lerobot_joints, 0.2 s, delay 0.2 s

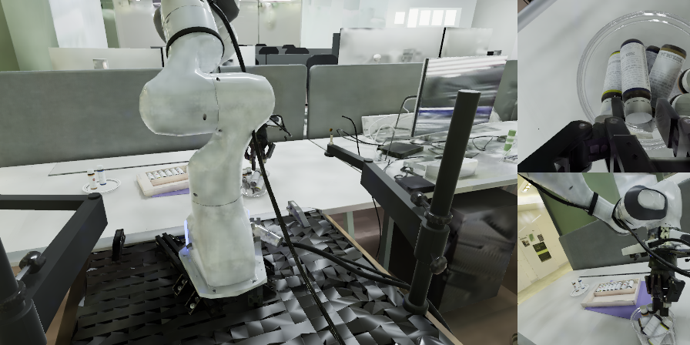R joints 4 45 -33 -102 19 108 0, 447 -241 85, -49 16 -86, 60 77 -21, 26. Camera -618 106 525, 88 -29 -38, -31 -95 0
{"j1.pos": 3.7, "j2.pos": 45.5, "j3.pos": -33.5, "j4.pos": -101.9, "j5.pos": 19.4, "j6.pos": 108.3, "j7.pos": 0.3, "grip.pos": 31}

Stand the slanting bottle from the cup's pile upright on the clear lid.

{"j1.pos": 4.1, "j2.pos": 44.5, "j3.pos": -33.4, "j4.pos": -104.2, "j5.pos": 19.9, "j6.pos": 111.3, "j7.pos": -0.1, "grip.pos": 31}
